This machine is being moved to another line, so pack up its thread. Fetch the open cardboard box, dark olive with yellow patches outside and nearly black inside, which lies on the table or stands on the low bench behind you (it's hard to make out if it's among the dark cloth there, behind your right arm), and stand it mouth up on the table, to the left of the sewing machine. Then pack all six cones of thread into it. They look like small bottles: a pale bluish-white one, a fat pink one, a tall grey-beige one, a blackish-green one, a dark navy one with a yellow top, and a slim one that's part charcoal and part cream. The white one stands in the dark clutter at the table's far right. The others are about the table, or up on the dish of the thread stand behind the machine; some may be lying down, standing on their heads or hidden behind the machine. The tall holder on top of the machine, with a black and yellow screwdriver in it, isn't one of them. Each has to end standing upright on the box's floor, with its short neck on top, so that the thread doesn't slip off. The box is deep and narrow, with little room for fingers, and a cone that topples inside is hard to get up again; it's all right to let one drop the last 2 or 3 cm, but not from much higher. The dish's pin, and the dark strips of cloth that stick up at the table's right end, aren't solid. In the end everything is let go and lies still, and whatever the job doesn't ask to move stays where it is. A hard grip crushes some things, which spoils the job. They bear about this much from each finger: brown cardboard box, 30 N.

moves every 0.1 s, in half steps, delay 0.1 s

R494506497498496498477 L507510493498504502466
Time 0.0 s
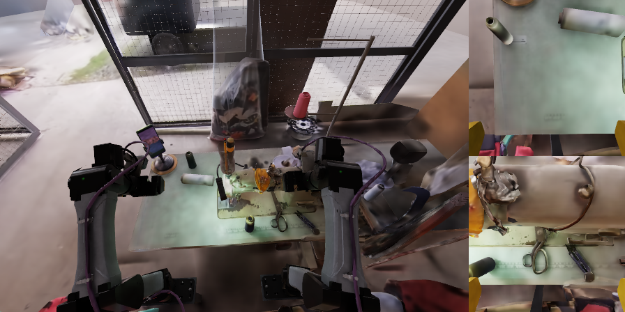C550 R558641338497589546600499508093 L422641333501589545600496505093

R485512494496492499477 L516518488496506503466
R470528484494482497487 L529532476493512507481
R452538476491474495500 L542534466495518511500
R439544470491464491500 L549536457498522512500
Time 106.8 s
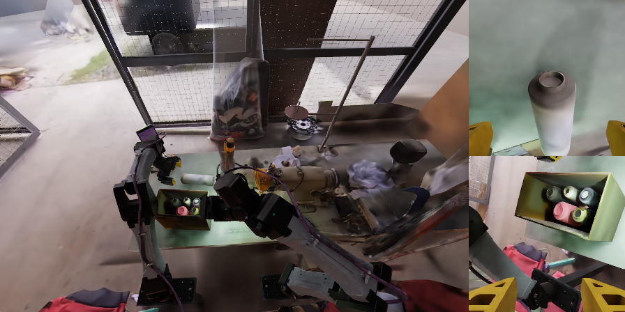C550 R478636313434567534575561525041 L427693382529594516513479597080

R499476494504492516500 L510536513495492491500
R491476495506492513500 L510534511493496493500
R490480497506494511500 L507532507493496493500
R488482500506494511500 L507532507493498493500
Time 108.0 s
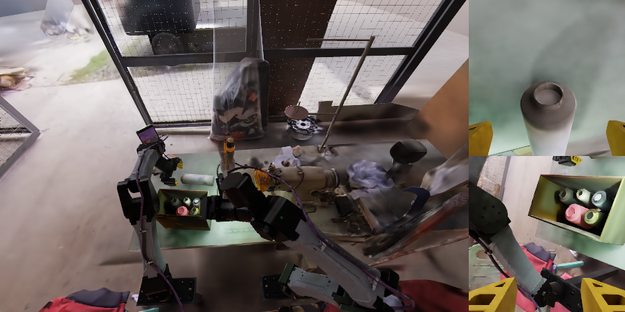C550 R478633312428561533569566530041 L428698384532593515508481598080

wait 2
L506504499
L508508499
L514522500500502500500
L516534500
L516540498
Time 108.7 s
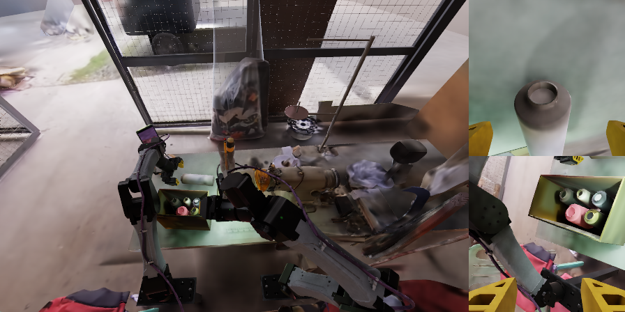C550 R478633312428561533569566530041 L429698385532593516509480598080

L514536498
L512534498
L510534497
L507534495496502499500
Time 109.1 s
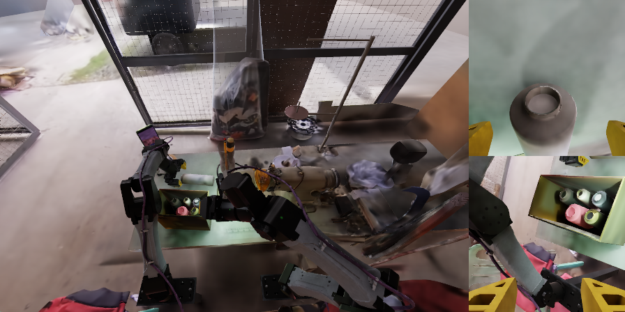C550 R478633312428561533569566530041 L431702386532593516510480598080

L505530493
L505532493
L507536493
L507532491
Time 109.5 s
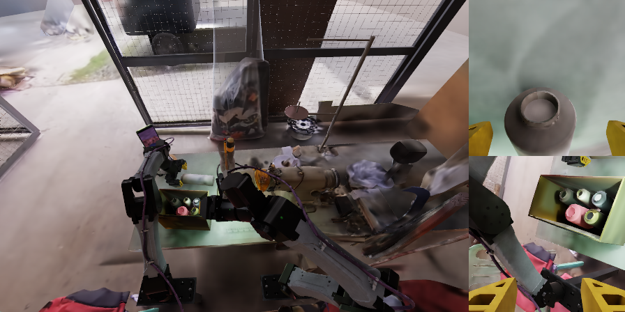C550 R478633312428561533569566530041 L432703386533593516510479597080

L507530489494500499500
L504526487494500499500
L502524488494500499500
L502520488
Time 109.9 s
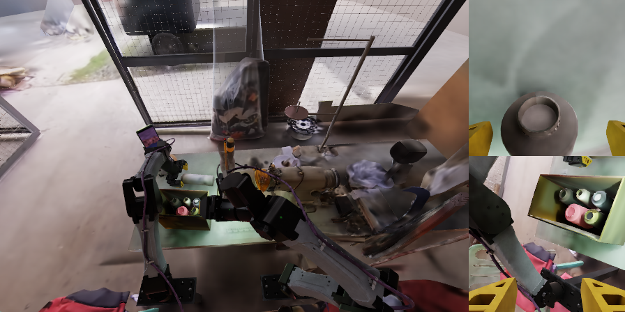C550 R478633312428561533569566529041 L432705386533593516510479597080

L503518490
L503516490
L501512494
L501508496
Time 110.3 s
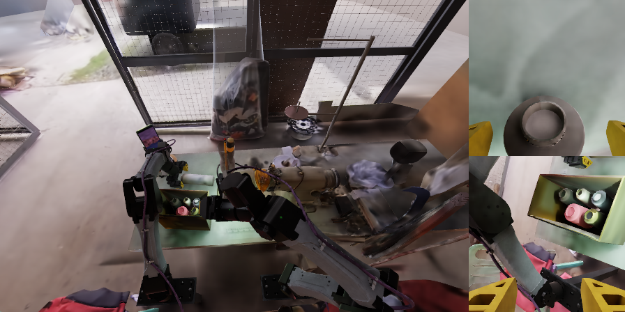C550 R478633312428561533569566529041 L432706386533593515510481598080

L500504498
hold
hold
hold
L500500500500500500460
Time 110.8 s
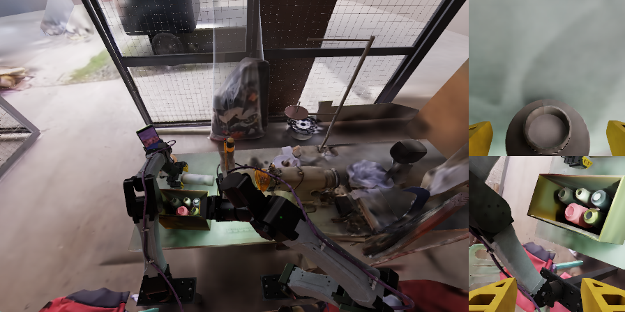C550 R478633312428561533569566529041 L433707386533593515510481598080

L500500500500500500460
L500500500500500500460
L500500500500500500460
L500500500500500500460
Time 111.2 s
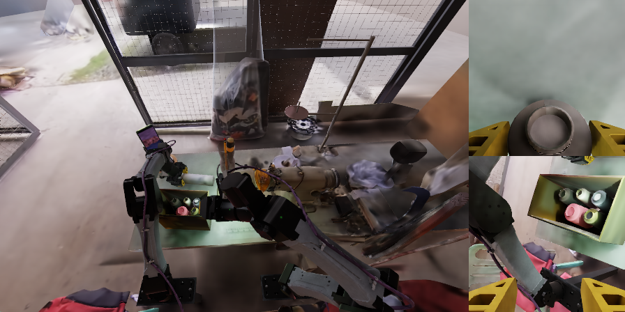C550 R478633312428561533569566529041 L433707386533593515510481598053

L500500498500500500460
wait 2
L500468498502502502490
L499436496505502503490
L499392490514508510490
L496348484523512519490
L497350490526512517490
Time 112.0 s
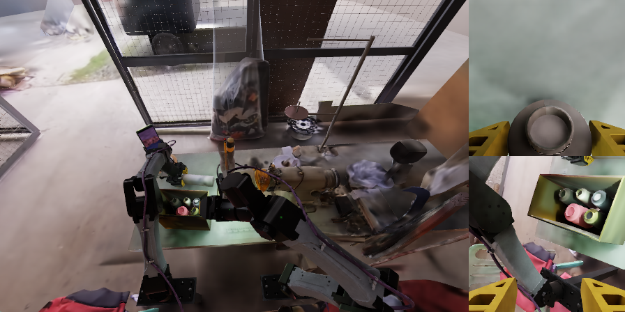C550 R478633312428561533569566529041 L433706384532594513511483598053

L494320489539516523490
L495358491533514518490
L491356481533518524490
L491354475538520527490
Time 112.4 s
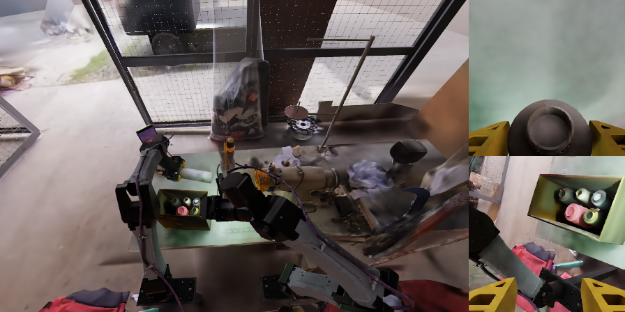C550 R478633312428561533569566529041 L432689384526594523517472594053

L489342465543524535490
L491360475538520527490
L491352479544520528490
L489356477547520532490
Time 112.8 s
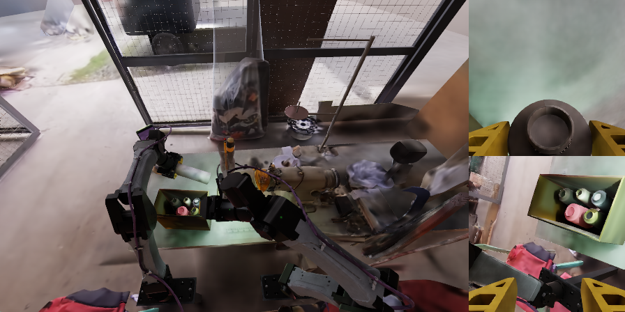C550 R478633312428561533569566529041 L432675379518593532529463588053

L488350471552522537490
L486332474558524541490
L487354492553520531490
L485360490553520533490
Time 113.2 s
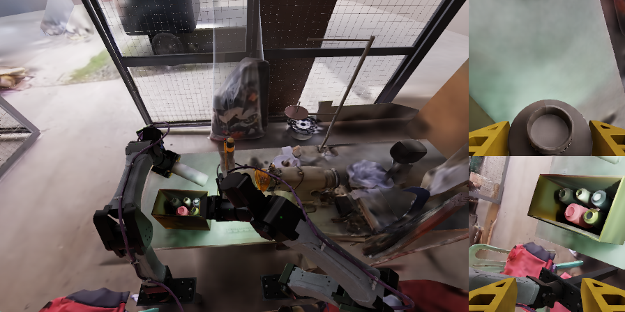C550 R478633312428561533569566529041 L432661373511589544542456579053

L484366486553520535490
L484360474556524541490
L486340468562526542490
L487358482557520535490
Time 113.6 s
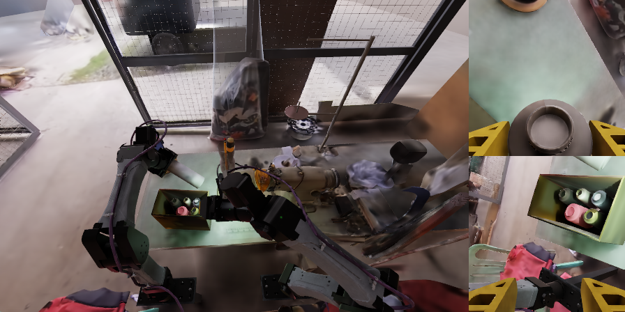C550 R478633312428561533569566529041 L432651369506584554556452568053

L487368478555520537490
L486378474554522539490
L486382459555524545490
L485372452559528550490
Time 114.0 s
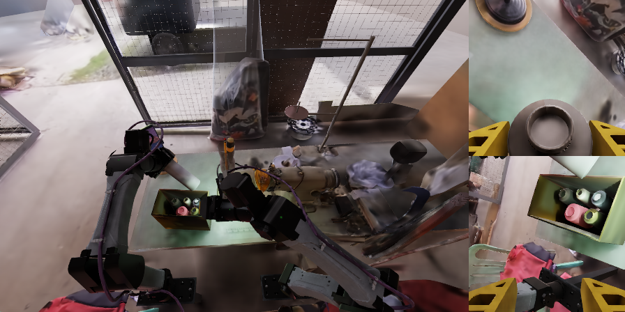C550 R478633312428561533569566529041 L432642363504576565568450553053

L484378444560528554490
L482386444558528555490
L483392446558526555490
L483394446560526556490
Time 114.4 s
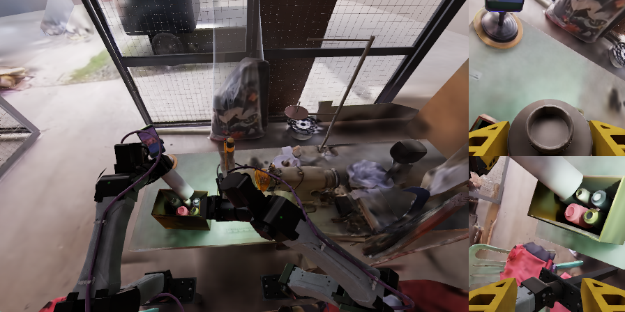C550 R478633312428561533569566529041 L432636352503566575584458534053

L479400448560524554490
L481402450560522552490
L488404459557522547490
L493408465554520543490
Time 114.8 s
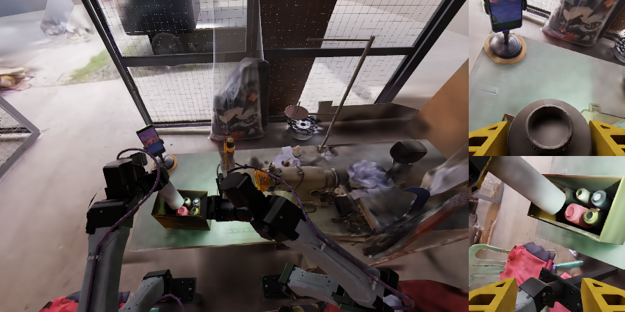C550 R478633312428561533569566529041 L431635342501557582595473518053

L494410473550518538490
L493414477549514536490
L494416483546512530490
L494418483544510528490
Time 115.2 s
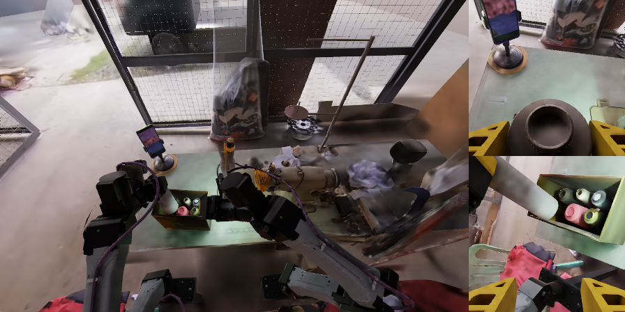C550 R478633312428561533569566529041 L431635337502550586598483507053

L494418483542508527490
L493422481540506527490
L495426478540506527490
L493428477538506527490
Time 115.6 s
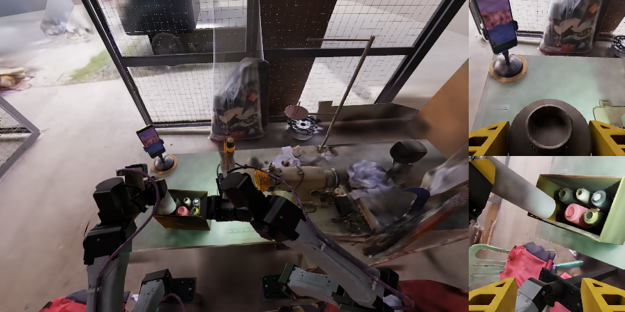C550 R478633312428561533569566529041 L431634335504545589599489501053

L491430481535504523490
L490430485531500520490
L492432489528500516490
L490432489528498516490
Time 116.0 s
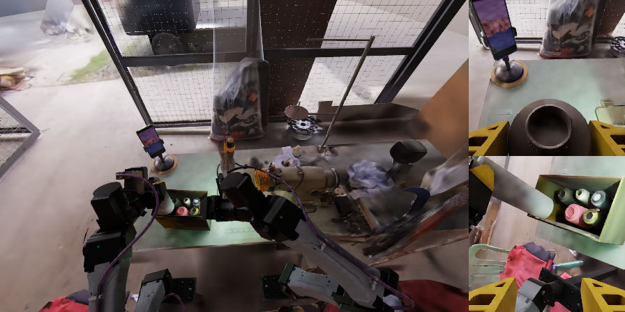C550 R478633312428561533569566529041 L431634334505542591600493498053

L490432489528498514490
L490432489528498514490
L493436491528498512490
L495446497523500509490
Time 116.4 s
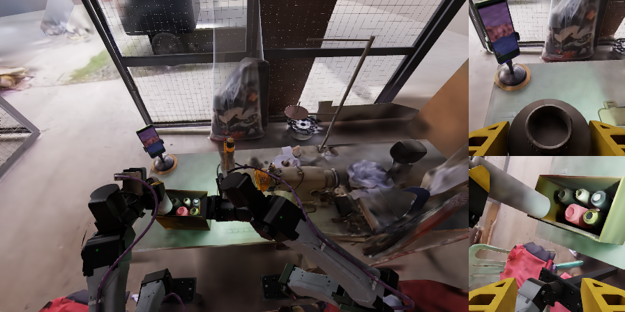C550 R478633312428561533569566529041 L430631333503539592600496498053

L499458504517500506490
L497470508512500502490
L501478506508500501490
L501484504
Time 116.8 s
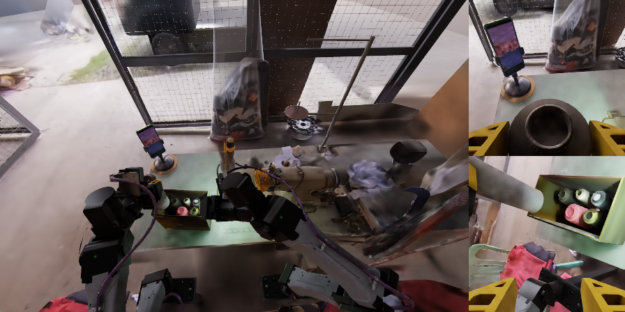C550 R478633312428561533569566529041 L430627332502532595600499498053

L500490502
L502496502
hold
hold
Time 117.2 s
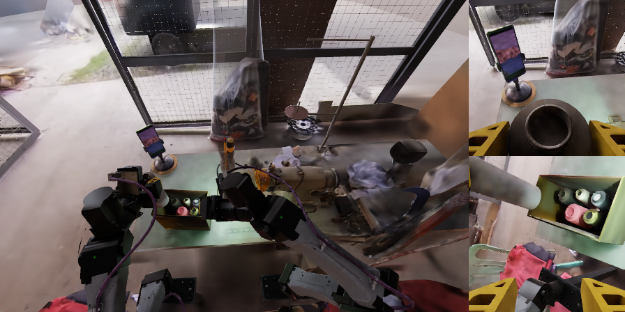C550 R478633312428561533569566529041 L430625332502530595600500498053

L498504502
L498504500
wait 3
L500506498498496498490
L502510498498494498490
L501516496500492498490
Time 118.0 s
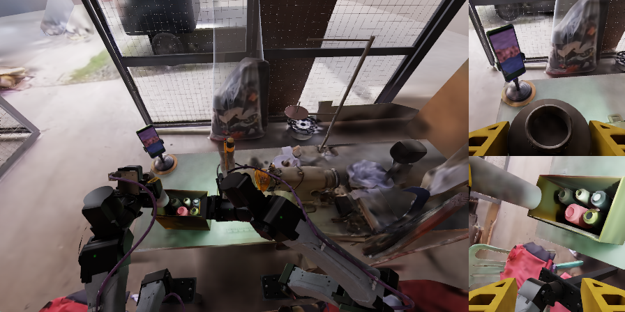C550 R478633312428561533569566529041 L430625333502530595600500498053

L499522494500490498490
L495532493500488498490
L493546495498488498490
L494558497498490498490
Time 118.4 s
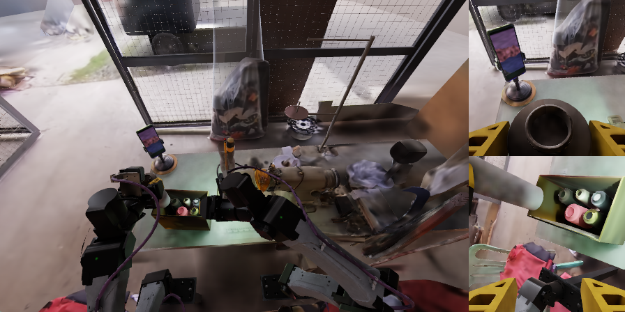C550 R478633312428561533569566529041 L431626332500530596600500500053

L492564497498492498490
L487570494500494498490
L485572490
L485576492
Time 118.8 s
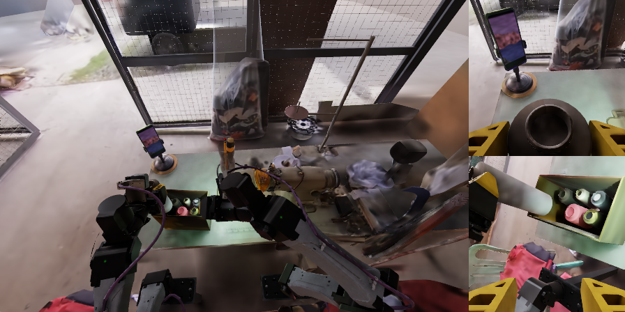C550 R478633312428561533569566529041 L430636331497531595600499503053

L489576493
L498578498
L500578502
L501572504
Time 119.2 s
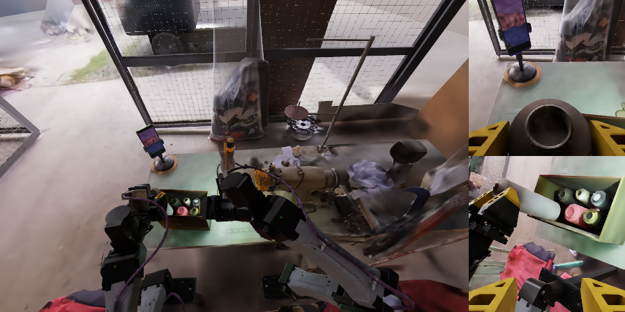C550 R478633312428561533569566529041 L428648330495532595600498505053

L501564504
L498554502
L498546500
L500540500
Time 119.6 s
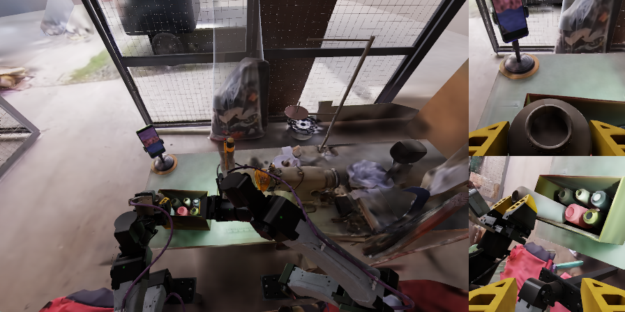C550 R478633312428561533569566529041 L428657330496532595600498505053

L500536500
L500534500
L502532500
L500532500
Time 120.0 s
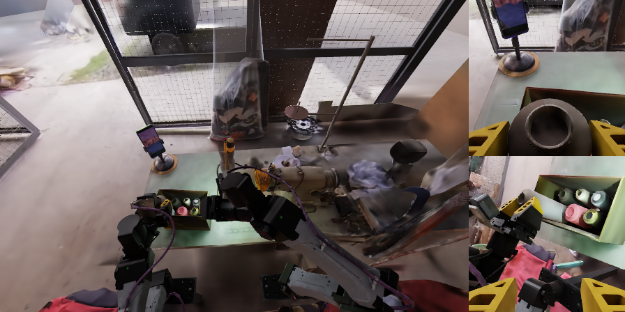C550 R478633312428561533569566529041 L428661330496531595600498505053

L500532498
L502532498
L502532498
L500528498
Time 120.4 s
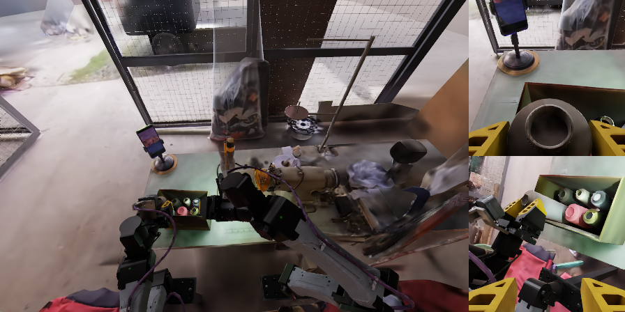C550 R478633312428561533569566529041 L428664330496530595600498505053

L502524498
L502520498
L502518498
L502518498
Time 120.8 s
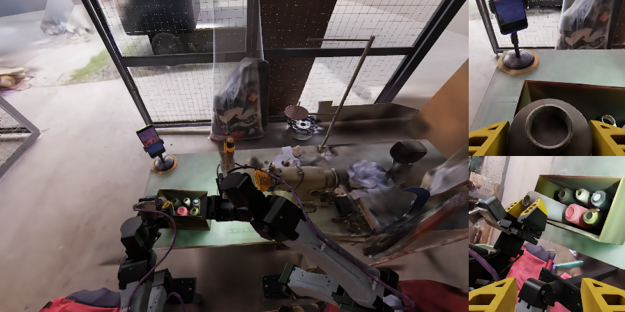C550 R478633312428561533569566529041 L428664330496530595600498505053

L502520498
L502518498
L500510498
hold
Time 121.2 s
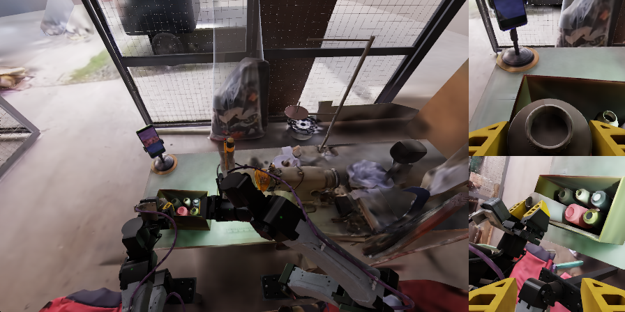C550 R478633312428561533569566529041 L428667330496531595600498505053

hold
hold
hold
hold
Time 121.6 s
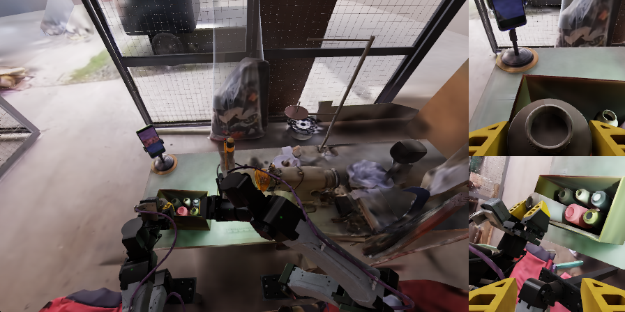C550 R478633312428561533569566529041 L428667330497530595600498504053

L500502500498500500514
L500502500498500500512
L500502500498500500510
L502510498
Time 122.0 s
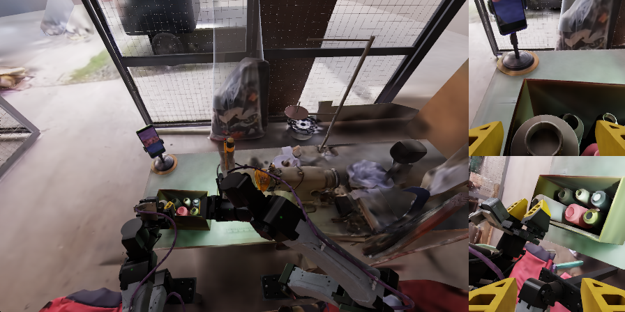C550 R478633312428561533569566529041 L428665330496528596600499504063

L502514498494500499500
L502514498494500499500
L502498498494500499500
L501484496494500499500
L501450496494498499528
L501420496496498499528
